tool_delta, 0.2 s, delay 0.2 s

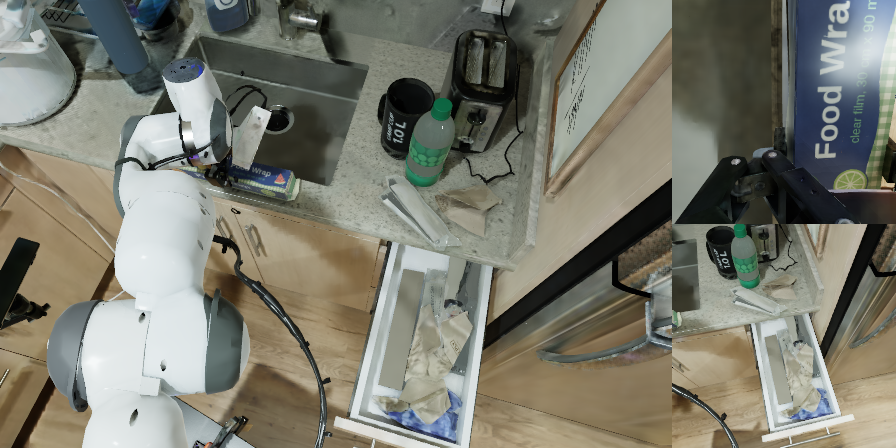R -246 910 585, 3 100 5, -26 6 -96, 63. Camera 942, 0 90 44, 100 0 0

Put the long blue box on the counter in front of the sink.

R504489499501499499461
